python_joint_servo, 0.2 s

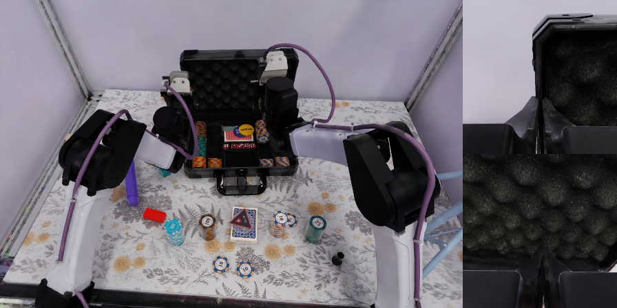R joints 28 121 82 34 18 0, 565 -51 194, 98 19 -6, 19 -98 2, 0. L joints -20 134 73 86 -22 11, 585 168 201, 91 6 41, 8 -100 -1, 5. Camera -112 -12 712, 65 4 -76, 7 -100 0
right.servo_j([0.497, 2.118, 1.428, 0.601, 0.313, 0.001])
right.gripper.move(0.000)
left.servo_j([-0.350, 2.344, 1.281, 1.496, -0.383, 0.186])
left.gripper.move(0.005)

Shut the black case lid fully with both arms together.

right.servo_j([0.509, 2.064, 1.369, 0.641, 0.310, 0.001])
left.servo_j([-0.381, 2.251, 1.147, 1.506, -0.432, 0.188])
left.gripper.move(0.003)
